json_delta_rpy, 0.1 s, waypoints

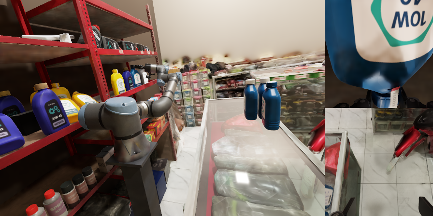R 381 -453 255, 47 -2 -88, 1 -100 2, 88. L 751 742 212, -31 91 26, -95 -32 0, 38. Camera -464 40 178, 89 36 -27, 32 -93 -16

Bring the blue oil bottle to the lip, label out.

{"left": {"position": {"x": -0.6, "y": -6.5, "z": -1.6}, "rotation": {"roll": -0.1, "pitch": 0.3, "yaw": 1.7}, "grip": 0.00}}
